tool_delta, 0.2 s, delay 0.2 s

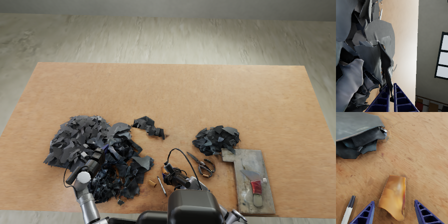R -18 1306 284, -50 70 51, 75 7 65, 52. L -394 1188 420, 20 41 89, 10 -91 40, 7. Camera 1333, 0 87 49, 100 0 0

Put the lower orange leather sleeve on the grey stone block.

R499500516500500499499 L500488505500500499497
